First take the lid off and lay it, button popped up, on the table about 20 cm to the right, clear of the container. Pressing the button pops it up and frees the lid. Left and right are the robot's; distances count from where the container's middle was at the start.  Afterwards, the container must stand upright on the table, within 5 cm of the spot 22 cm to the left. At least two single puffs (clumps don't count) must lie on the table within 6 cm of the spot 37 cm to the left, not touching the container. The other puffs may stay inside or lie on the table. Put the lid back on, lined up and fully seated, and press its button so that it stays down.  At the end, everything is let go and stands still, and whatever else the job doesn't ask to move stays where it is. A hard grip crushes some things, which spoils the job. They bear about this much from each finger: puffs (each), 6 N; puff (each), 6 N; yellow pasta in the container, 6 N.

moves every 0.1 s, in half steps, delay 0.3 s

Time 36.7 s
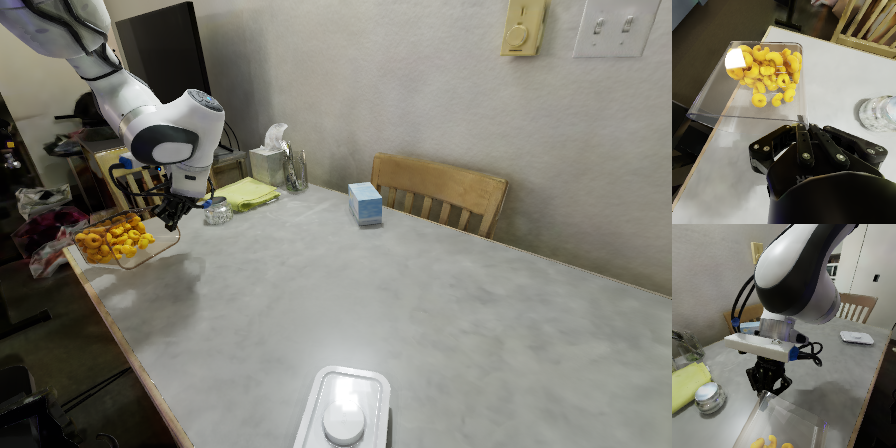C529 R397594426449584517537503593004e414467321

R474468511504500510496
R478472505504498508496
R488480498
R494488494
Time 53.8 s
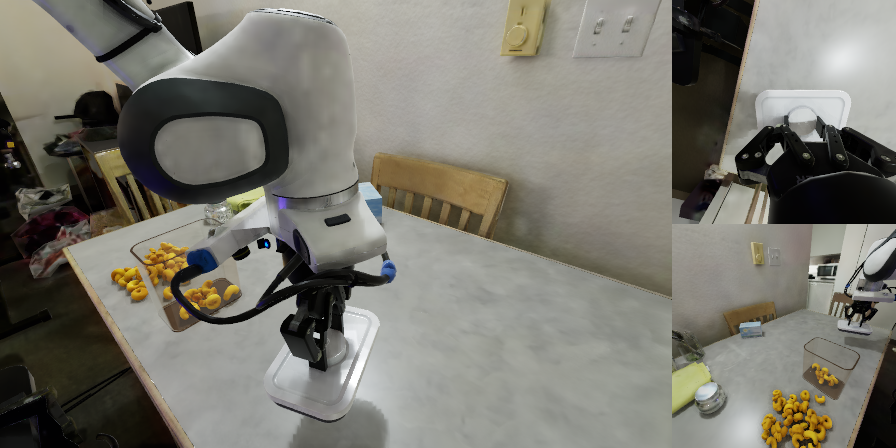C529 R495582322501600501540498592050e409445288

R360408576496538502490
R356434582496530502490
R355454584496522500490
R356476582494514500490
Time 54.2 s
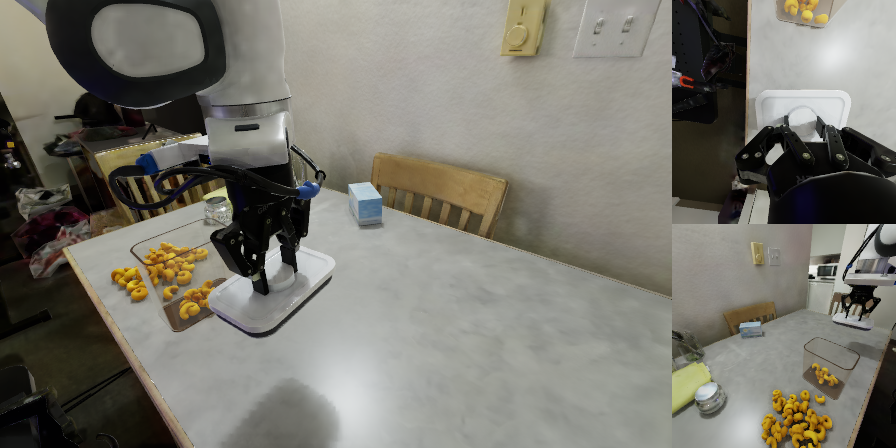C529 R481568335500600501557499582050e396439281

R358490582494510500490
R368496576494506500490
R376496574494506500490
R402496557496506498490
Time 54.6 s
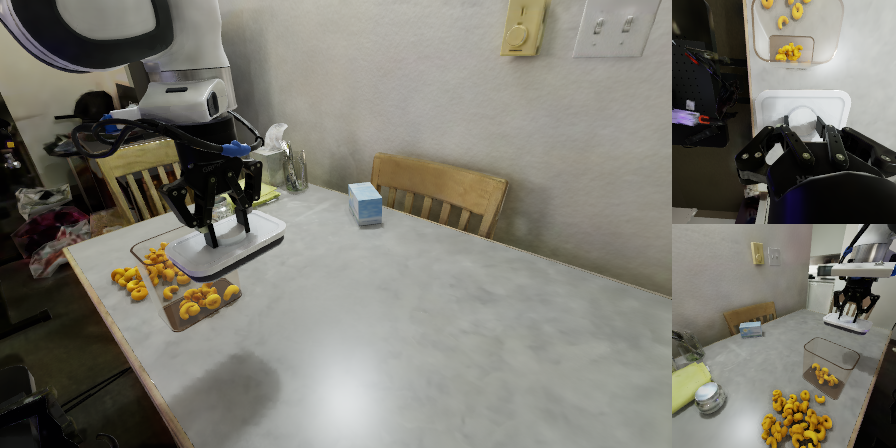C529 R461561352500600502566498575050e388437278

R423496544496506500490
R455496521496506500490
R480496505496506500490
R494494498498506500490
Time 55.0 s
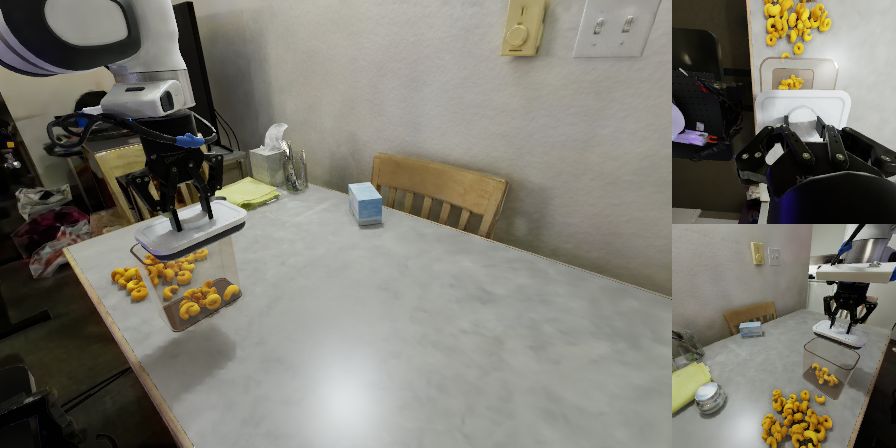C529 R441562367500600501566499575050e385437280

R498492496498506500490
R498492496498506500490
R498492496498506500490
R498492496
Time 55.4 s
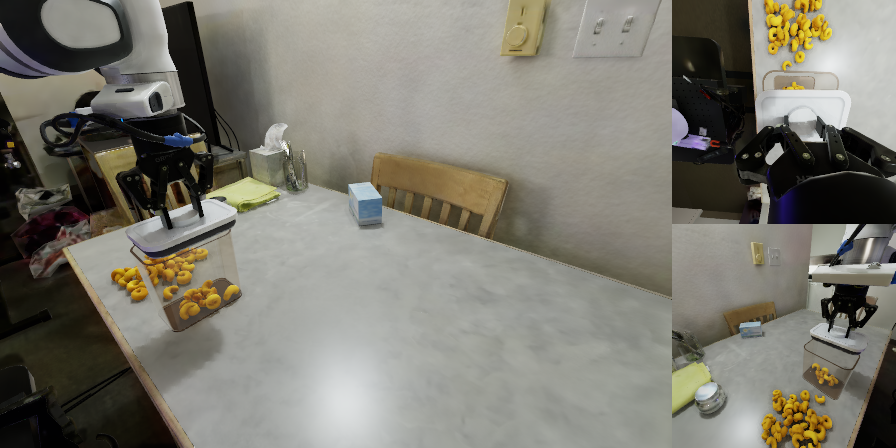C529 R437562369500600501566500575050e384437281

R498492496
R496492496
R496494496
R496494496
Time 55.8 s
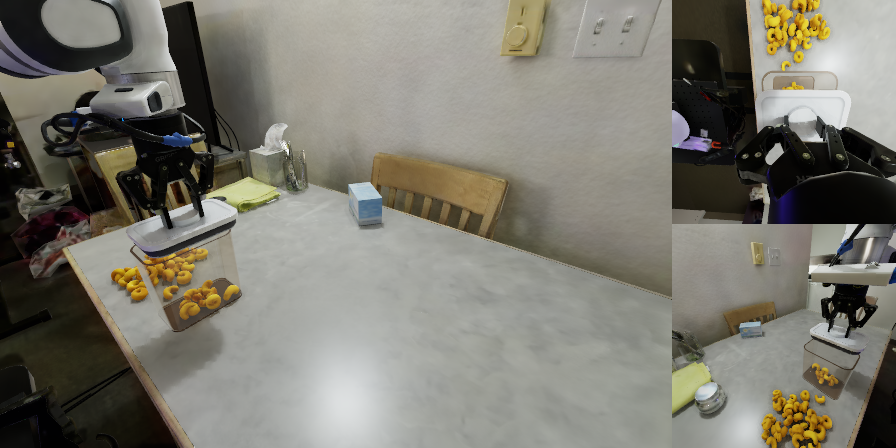C529 R438562369500600501568499573050e384437281

R498496494
R500496494
R502498496
R502498496
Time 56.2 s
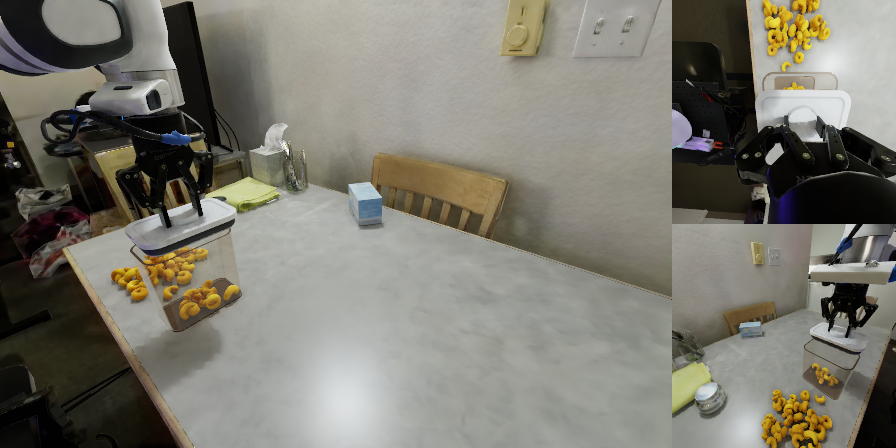C529 R437562369499600500568500573050e384437280

hold
hold
hold
hold
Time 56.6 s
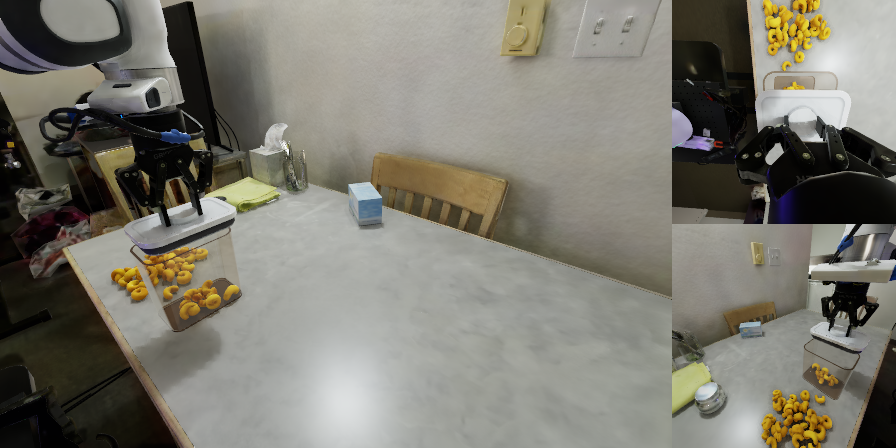C529 R437561369500600500568500573050e384437280

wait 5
R488506514
R475510529
R465514541
R460516551
R475520545
R491522538
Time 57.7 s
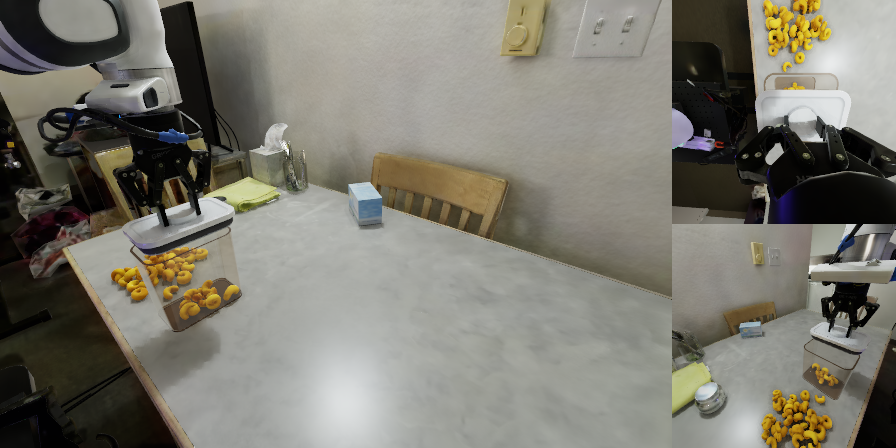C529 R436561370500600500568500573050e384437280

R505524530
R511526528
R513530526
R513532526
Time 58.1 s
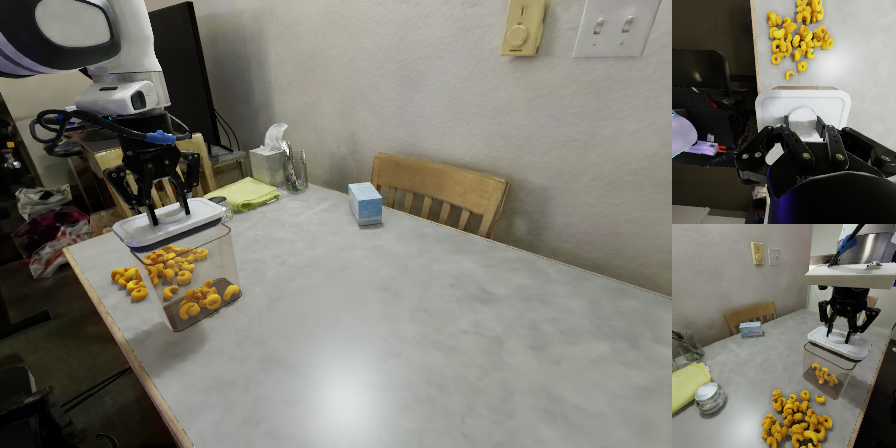C529 R430563372499600499568501573050e383437281

R513536524
R511540522
R511542518
R510544516
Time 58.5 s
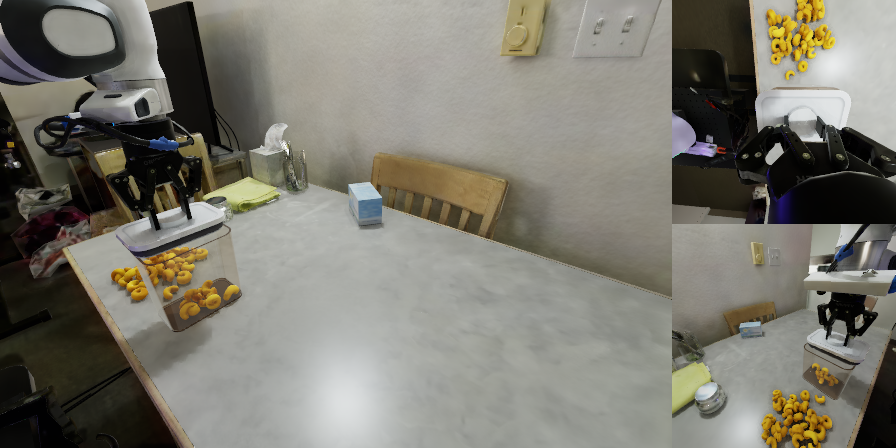C529 R430565373499600498568502573050e384437283

R508540514
R508538512
R506532510
R506526510
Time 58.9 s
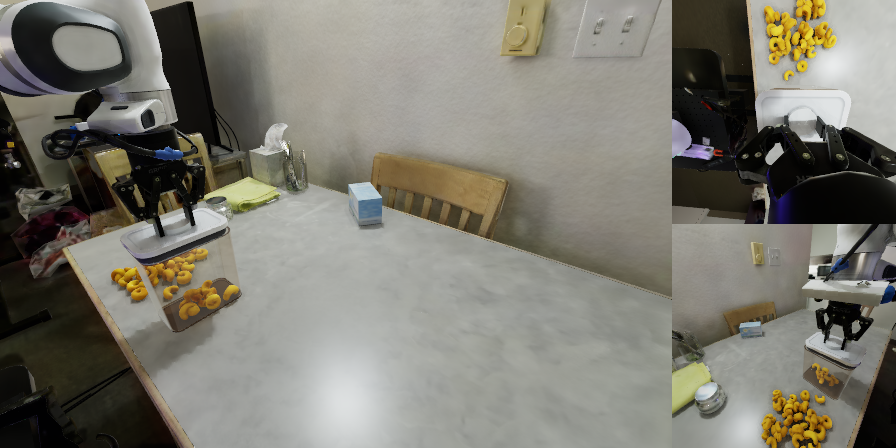C529 R431569374499600499568502573050e386438286

R508520512
R508516512
R506514512
R506510508
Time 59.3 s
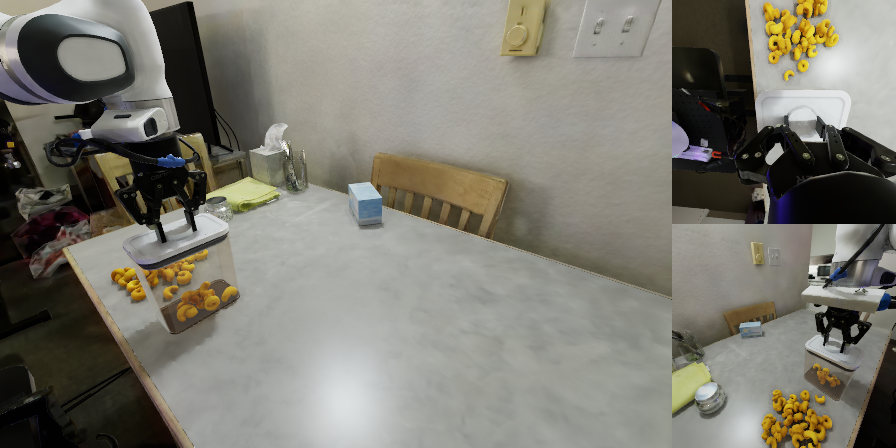C529 R431571373499600498568502573050e387438287

R502508504
R500506502
R500506502
R500506502
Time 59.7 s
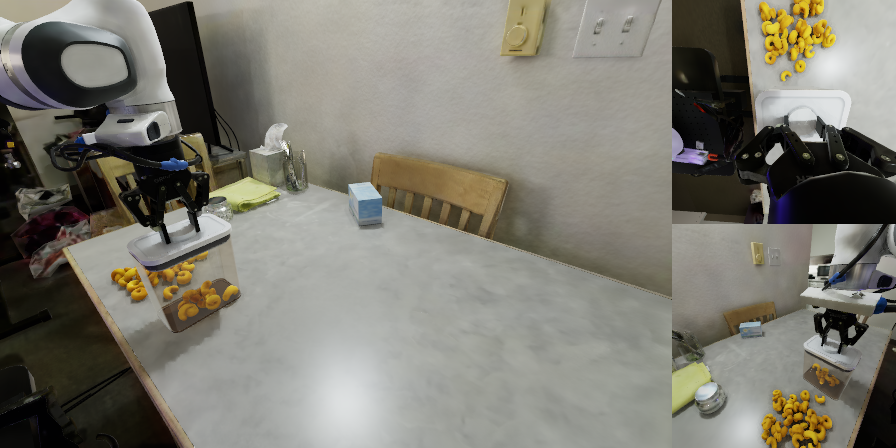C529 R431572375500600500568500573050e387439288

R500506502
R500506502
R500506502
R500506502
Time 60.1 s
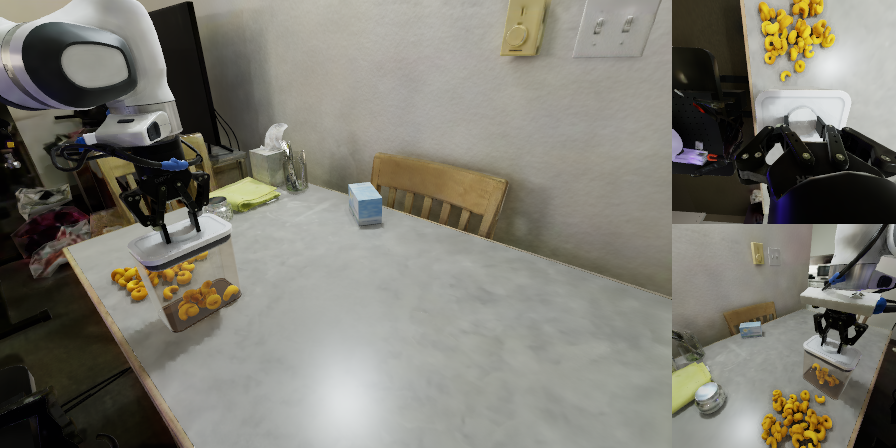C529 R432572375500600500568500573050e387439288

R500506502
R500506502
R500506502
R500506502498500500517
R500506502498500500517
R500506502498500500517
R500504500498500500512
R500474500
R500446500
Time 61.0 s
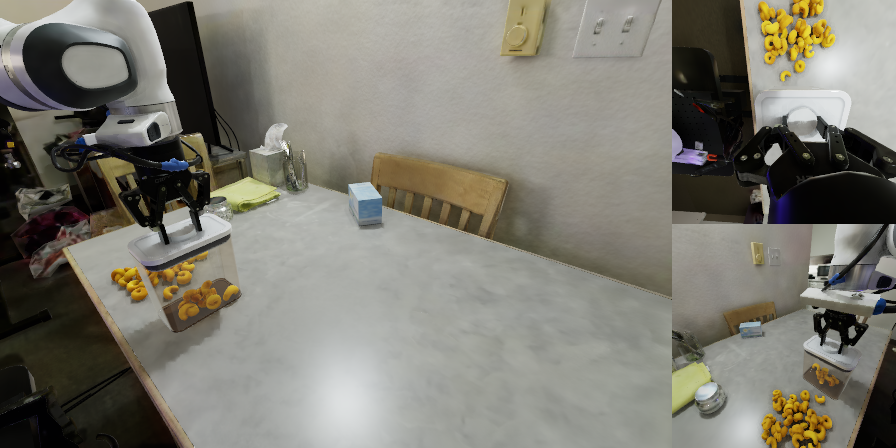C529 R431573375500600500568500573060e387439289

R500430498
R498418492
R494430488498500500495
R492446484498500502495
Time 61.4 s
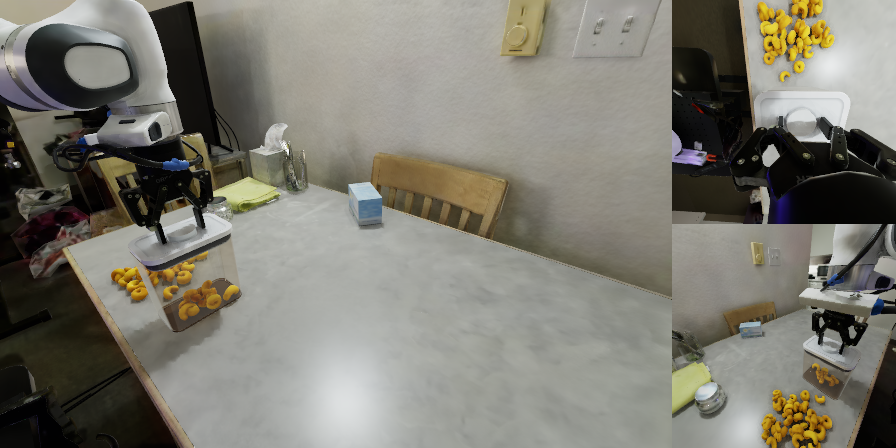C529 R432572376500600500568500573067e387439289

R493464482498500502460
R493474482498500502460
R493488482498500502460
R491500482498500502460
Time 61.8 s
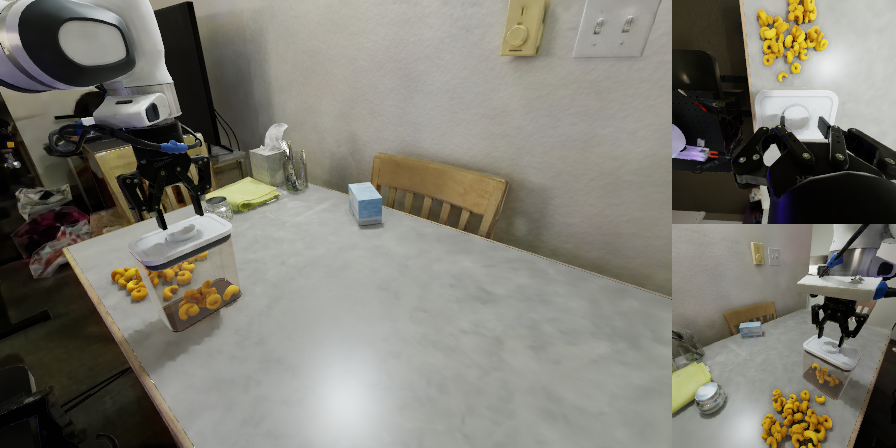C529 R432566377501600501568499573060e386438286

R490512484498500502460
R492522486498500502469
R494524492500500500478
R496526492500500500488
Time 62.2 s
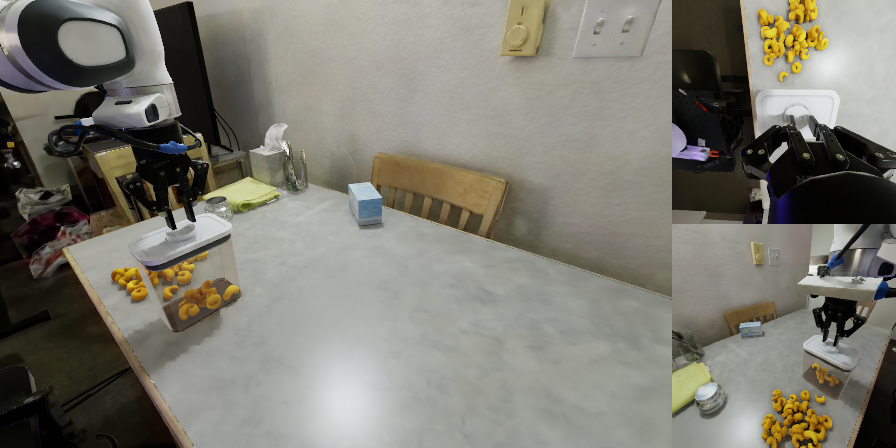C529 R432567376501600500568499573031e386438286

R492530486
R492536484
R492536484
R492534484
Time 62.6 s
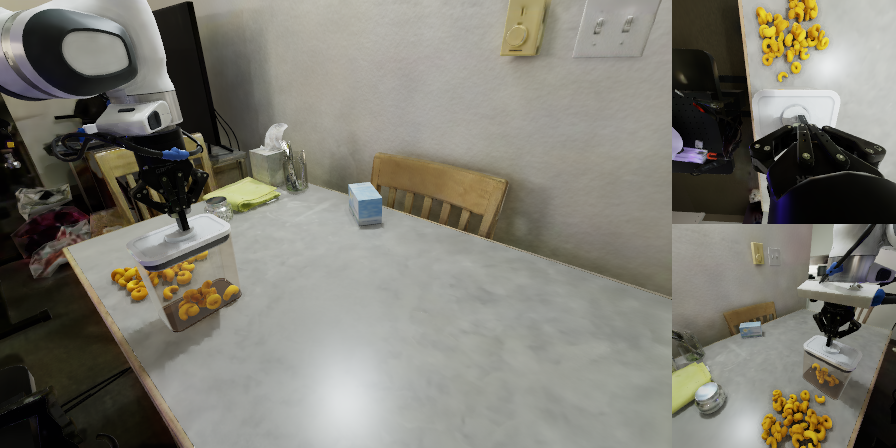C529 R432569377501600501568499573000e387439288

R493528482
R500500500500500500500
hold
hold
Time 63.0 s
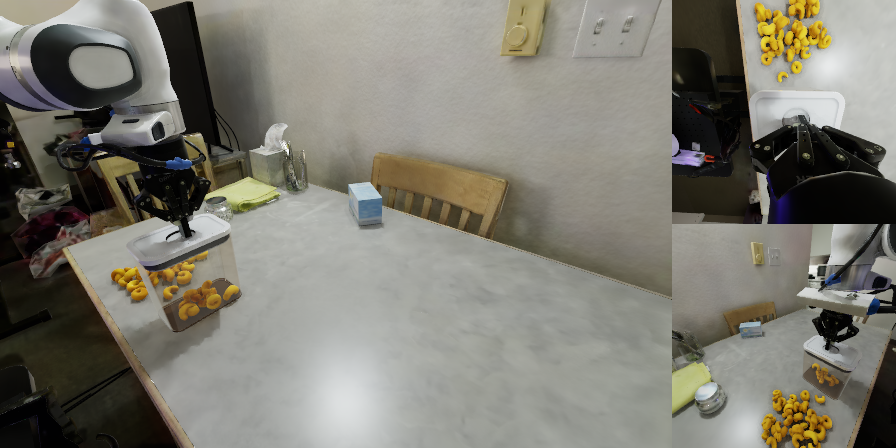C529 R432573377501600501568499573000e388439290

hold
R494490492
R490480484498500502500
R490440484498500502540
R490400484498500502540
R490370484498500502540
R490352484498500502540
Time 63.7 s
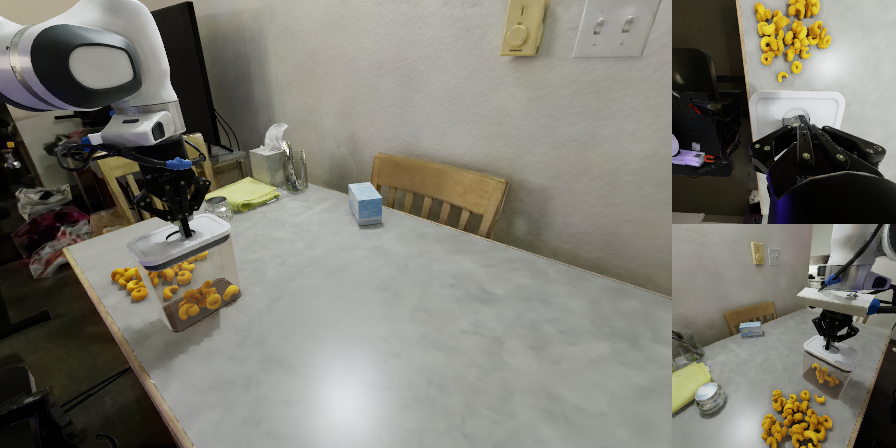C529 R432572377501600501568499573001e388439289

R490366484500500502540
R489386482500500502540
R487424482498500504540
R485452482498498504540
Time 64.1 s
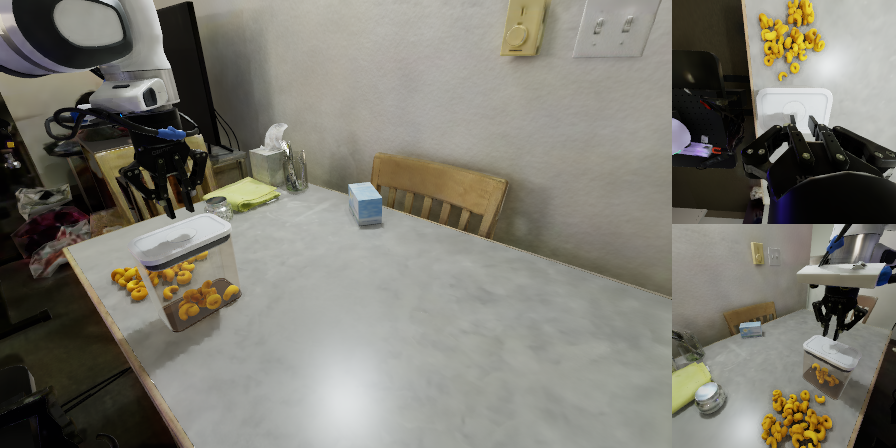C529 R433560377501600500568499573033e384437284

R486470484498498504533
R486476484498498504525
R486476484498500504516
R488476484498500504507
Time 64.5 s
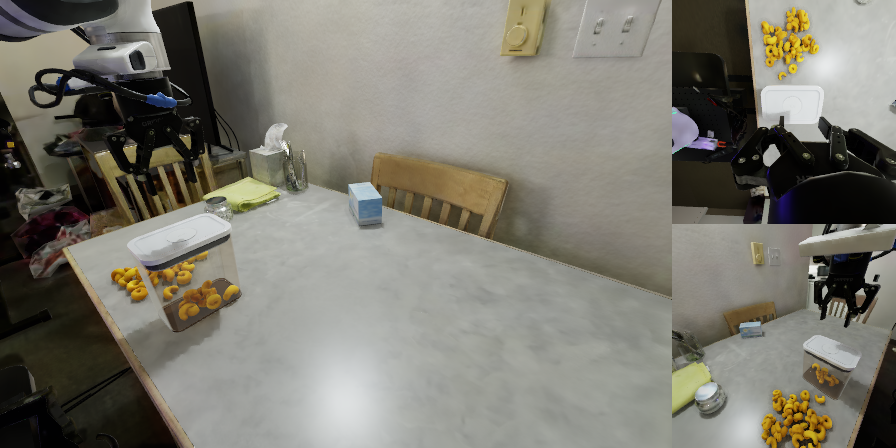C529 R433551377502600501568498573068e382436279

R488476486
R490478492
R492486496
R494494500
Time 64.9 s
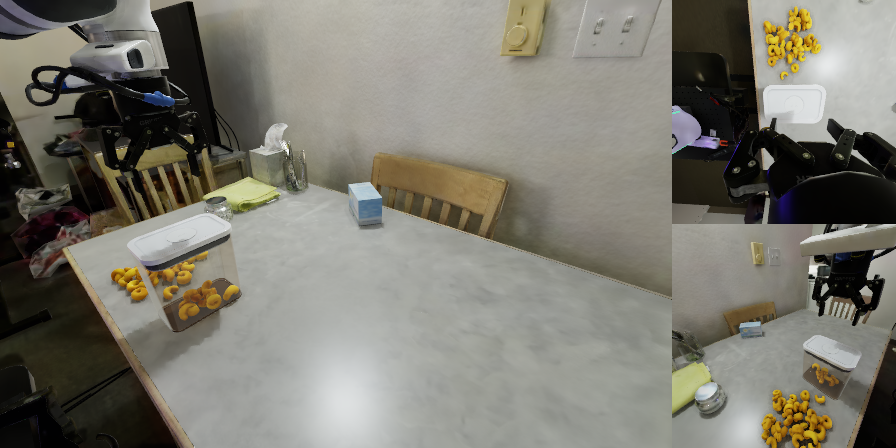C529 R432550376501600499568499573088e381436278

hold
R500506500
R500508500
R500508500
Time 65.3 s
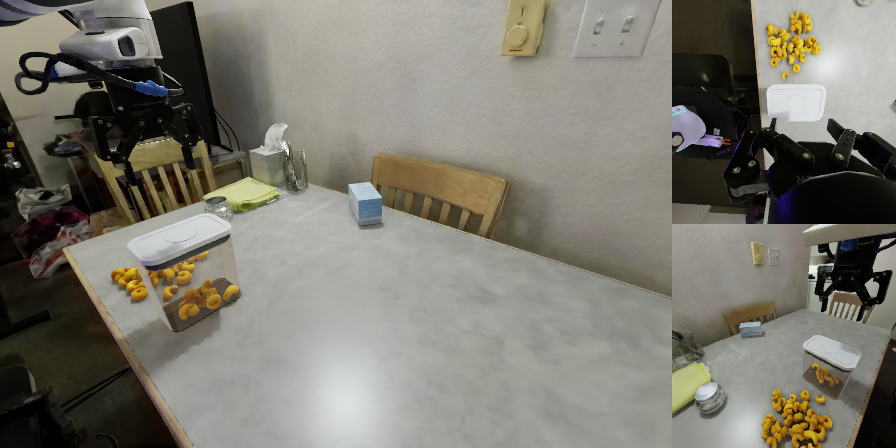C529 R431547375501600500568500573088e380436276

R500508500
R500506500
R502506502
R502504502
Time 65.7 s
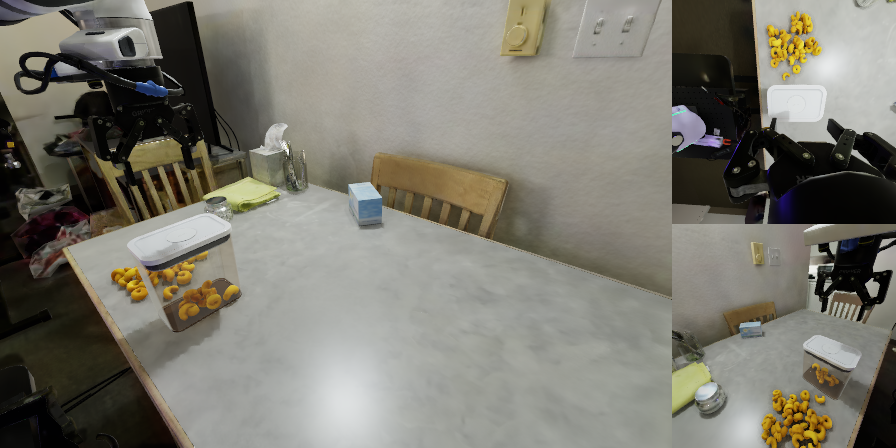C529 R431547375500600500568500573088e380436276

R502502502
R502502504
R502500504
R502500504
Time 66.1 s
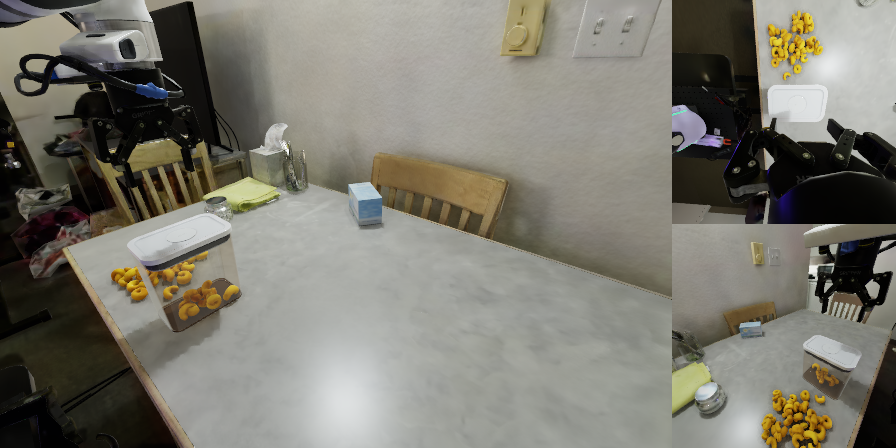C529 R431548374500600499568500573088e380436276

R499504520498506500460
R495510536496512500460
R490518568490526498460
R485526594484538498460
R480534619476550497460
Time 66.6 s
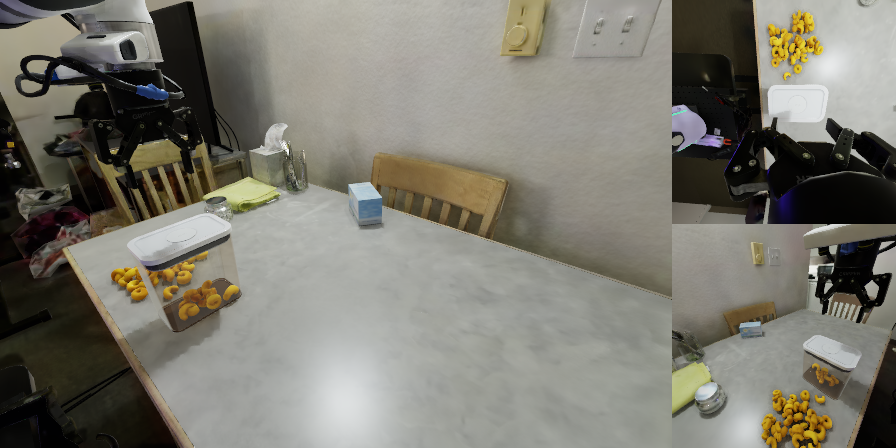C529 R431548375500600499568501573080e381436277

R482542636470556495460
R484552644468558495460
R484562648468560493461
R490592622470552493470
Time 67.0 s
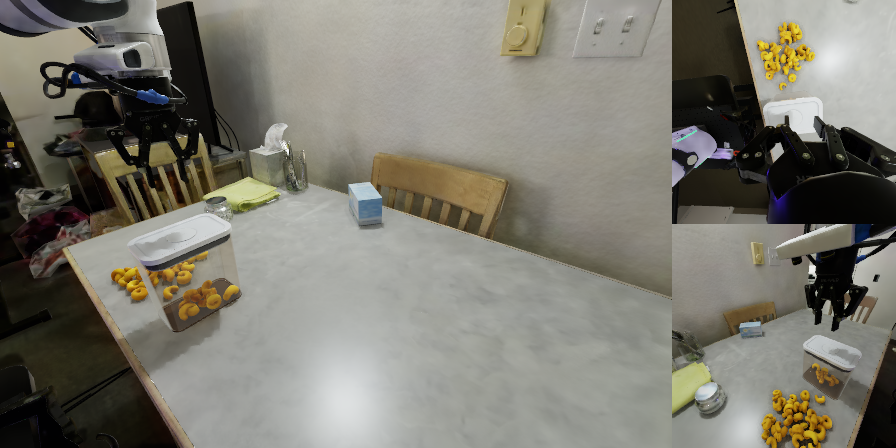C529 R427551386498600494580505559043e385439288

R493618596474546491479
R501640550480530491488
R506648516484520492500
R510640496490510490500
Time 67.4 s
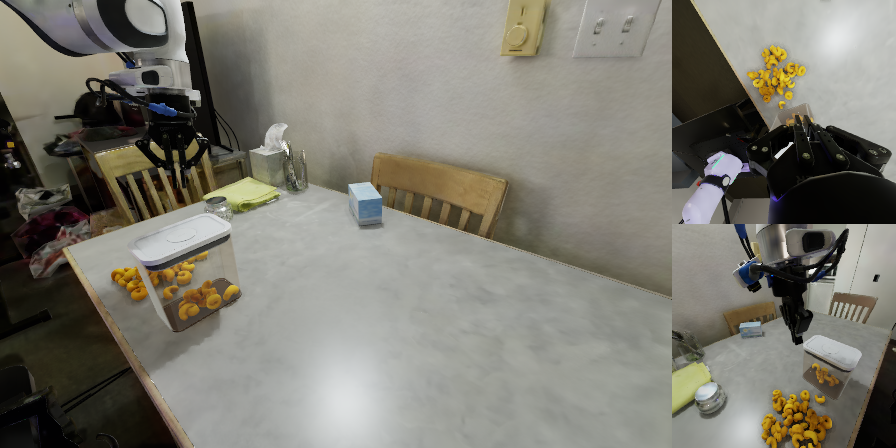C529 R422562404494598483593512535007e394449309

R512630488496506488500
R510600488498504488500
R508578488500502488500e481520527
R508540494500500488500e475508517
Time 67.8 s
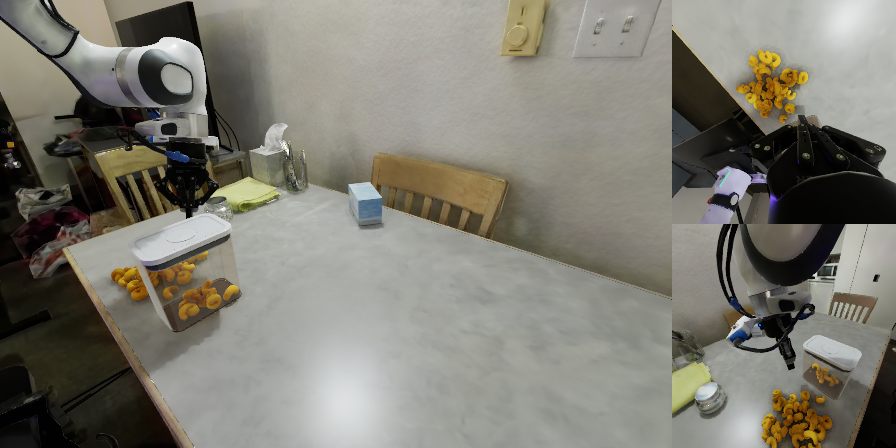C529 R420582407491597476596515525000e398459321

R506514500500500490500
R500498504502500492500
R500492506502502494500
R502492504502502494500
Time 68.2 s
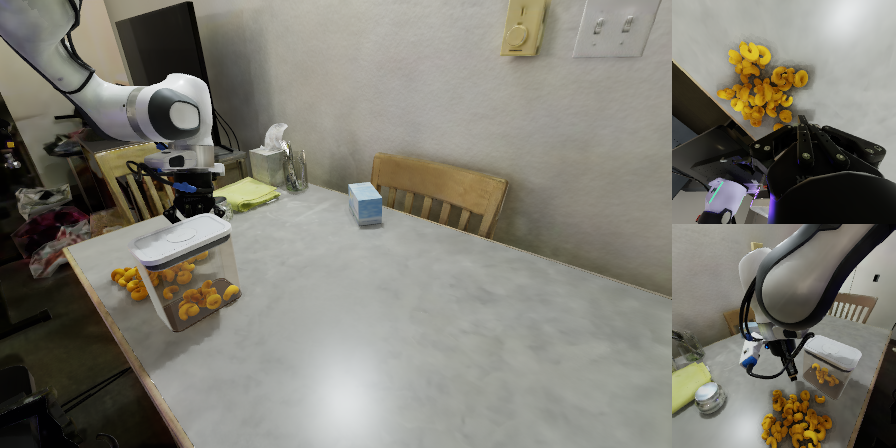C529 R421597404493596475596514524000e399464326

R502492502502502494500
R500492502
R496492500
R496492498
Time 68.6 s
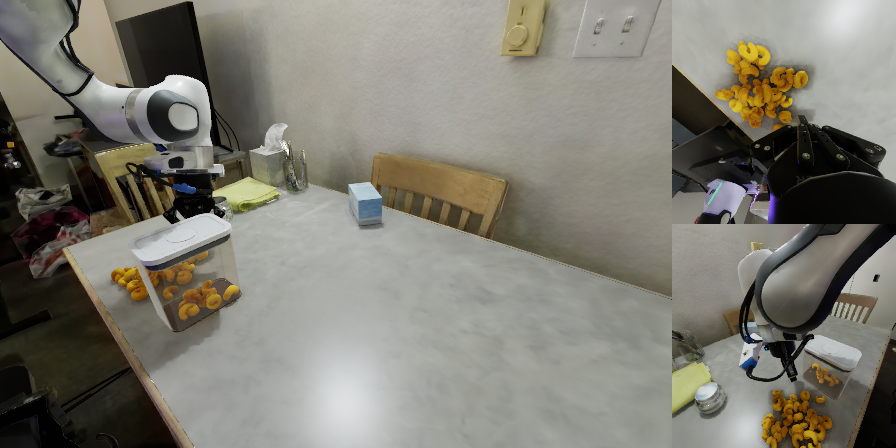C529 R421598404493597475596513524000e398464327

R498494496
R500498494
R502500494
R500502496
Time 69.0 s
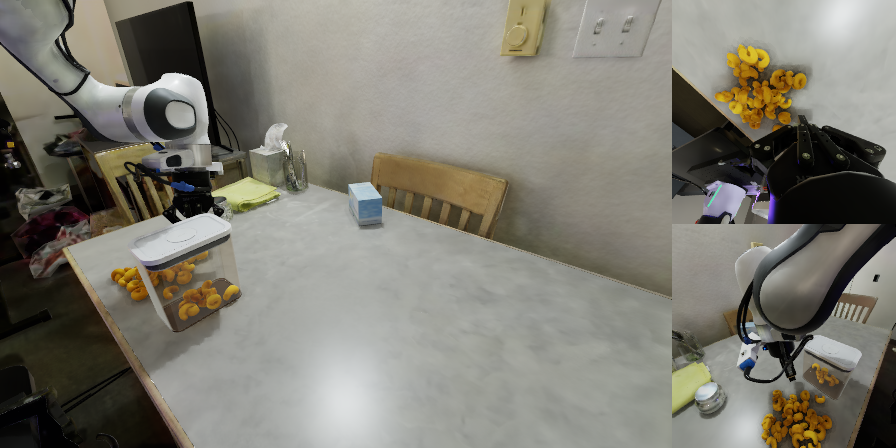C529 R421597405495597476597510524000e397464327

hold
hold
hold
hold
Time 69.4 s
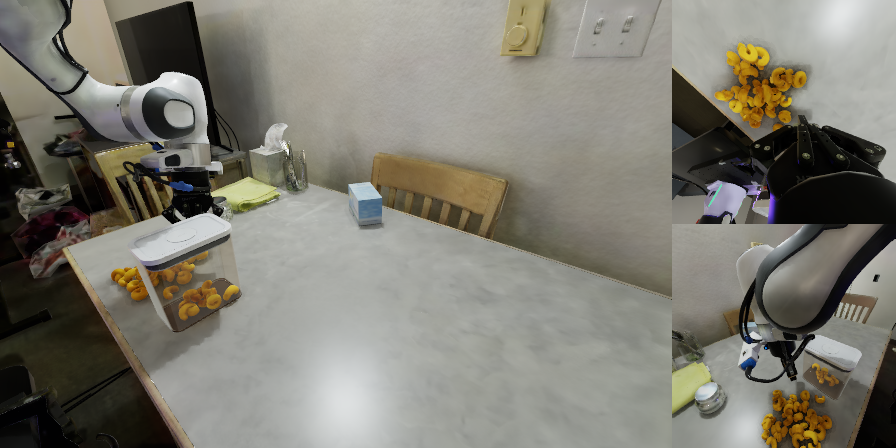C529 R421597405496597476597510523000e396463326

R500518500
R500534498
R500552496
R500564496
R502564500
R502560502e495534530
R504550504e491532528
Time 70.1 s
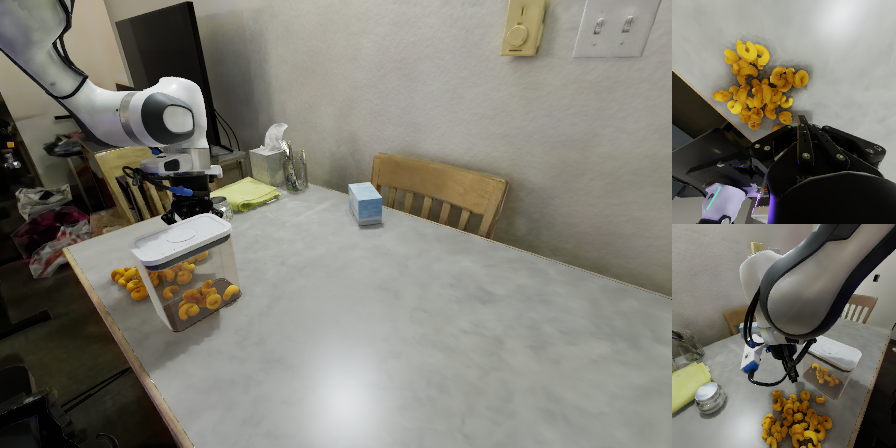C529 R421599404496597476597510523000e397464327

R504544506
R498532510
R492524512
R488518512
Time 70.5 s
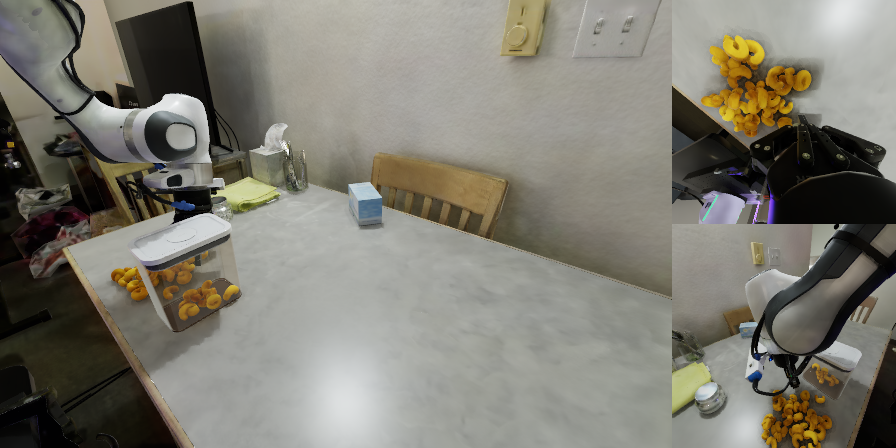C529 R421606402495597476597510521000e397467329

R484516512
R482516511e478514515
R482516511e475512517
R482516509
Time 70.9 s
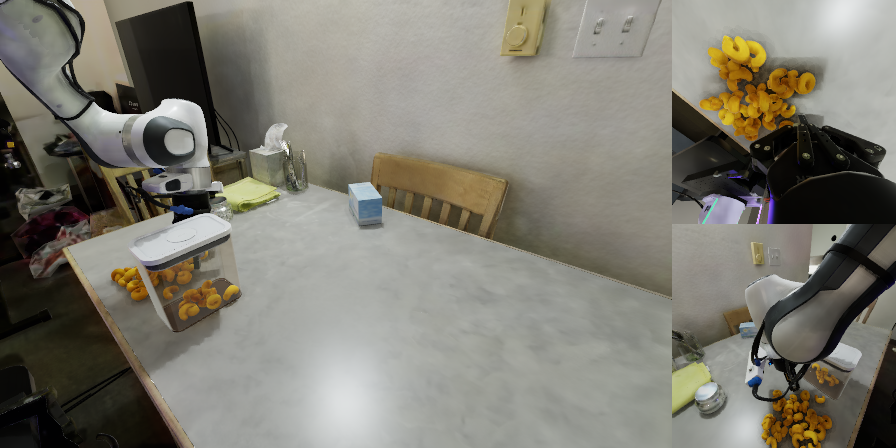C529 R419608403495597476597510522000e395468330

R482516509
R482516507
R484514508
R490514506
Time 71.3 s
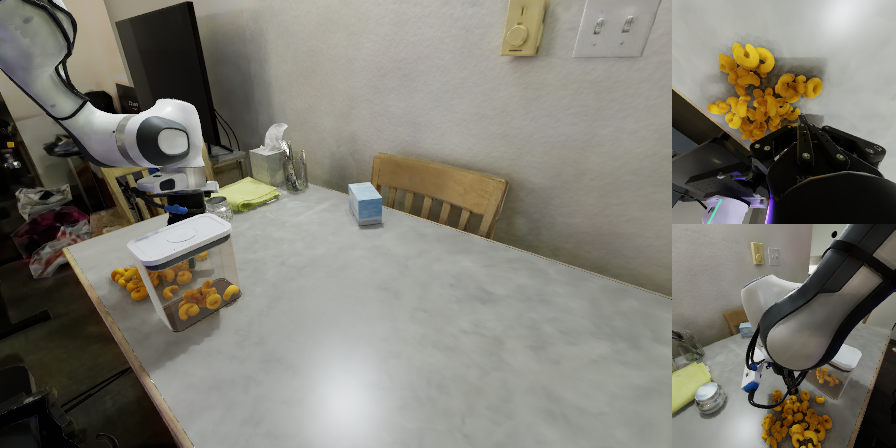C529 R416608404495597476597510521000e393468331

R494514506e482512513
R504506504e482508509
R514498502
R516476508
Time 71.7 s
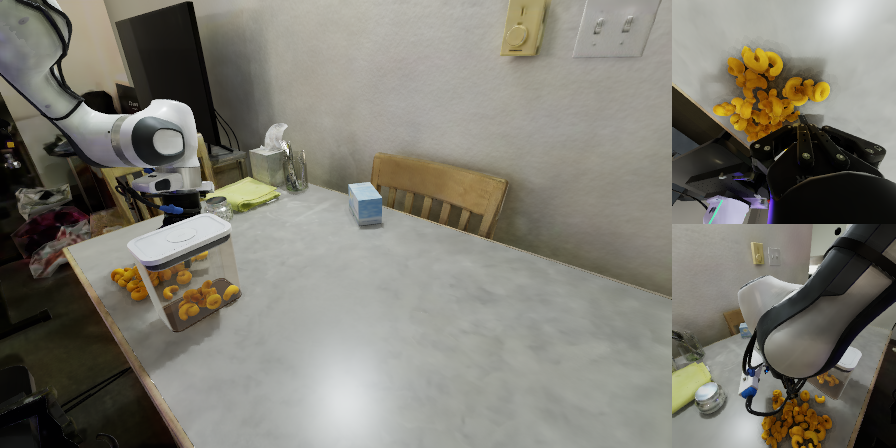C529 R413608404495597476597510522000e391468331

R516456514
R513416524498494502540
R509384530498494502540
R507368532496494504540
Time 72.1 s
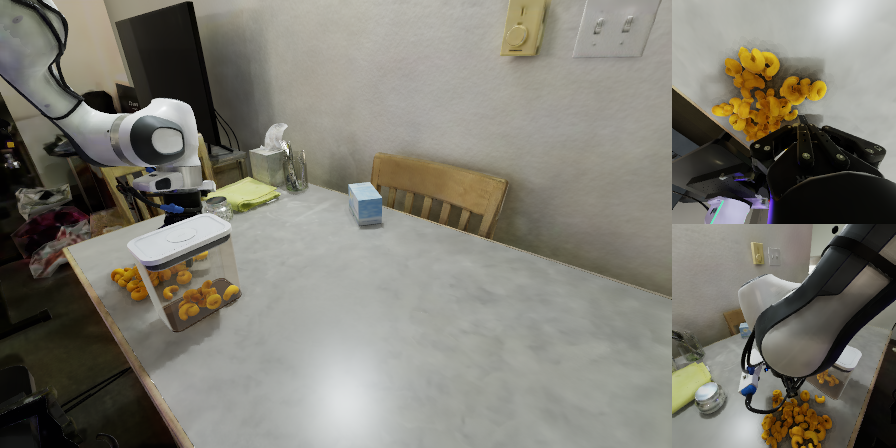C529 R415607405496597477597509521000e390467331

R505364530496494502540
R505388524494494502540e484480484
R506414516494494502540
R502454508492494502540
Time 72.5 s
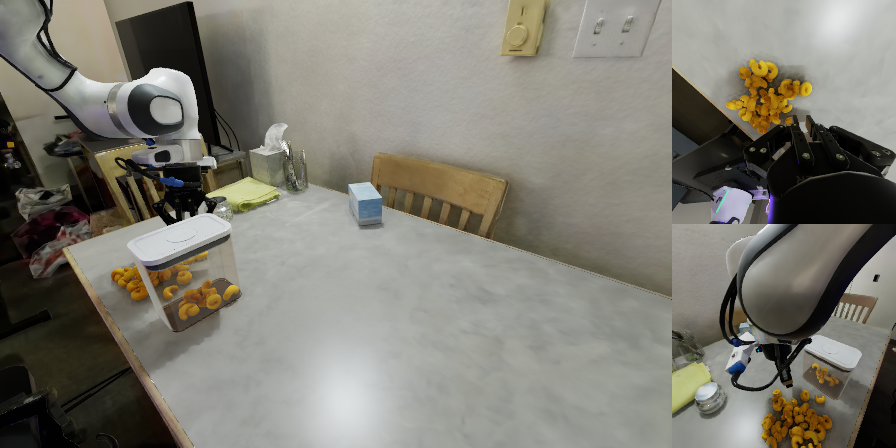C529 R416592409496598479597509521025e389462327

R500482504492494502540
R500498500492494502533
R500502500494494504525
R502502500494494504516
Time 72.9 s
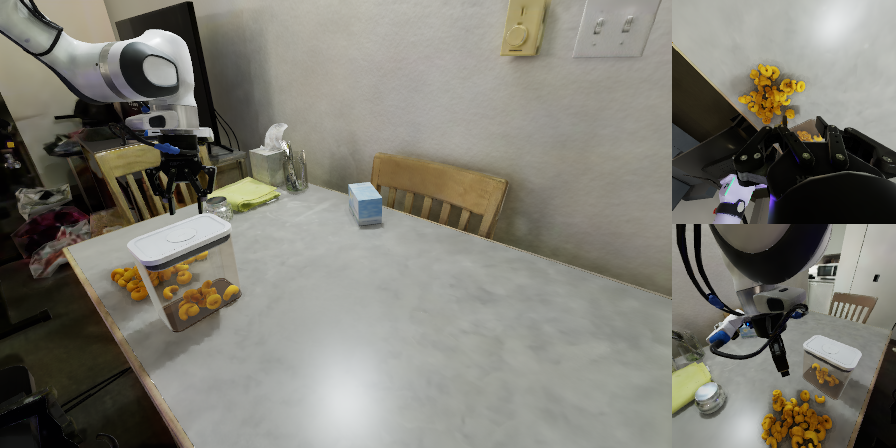C529 R417579412496598479597508521059e387459324

R502502500494494502507
R502502502494496502500
R502504506
R502506508
